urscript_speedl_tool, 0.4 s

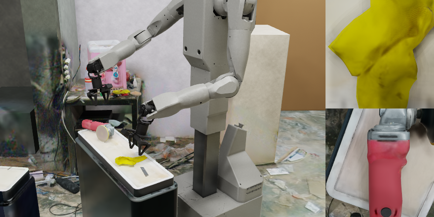R -366 688 1990, 18 96 -20, -59 -5 -81, 89. L -136 816 1622, -28 95 -16, -53 -1 85, 89. Base. Camera 1559, 0 34 94, 100 0 0

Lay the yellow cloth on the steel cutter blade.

speedl(in_tool([-0.001, -0.001, -0.001, 0.00, 0.00, 0.00]), a=5) # right
rq_move(0) # right
speedl(in_tool([0.009, -0.006, 0.015, 0.02, 0.04, -0.02]), a=5) # left
rq_move(0) # left
set_base([0.000, 0.000, 0.000])
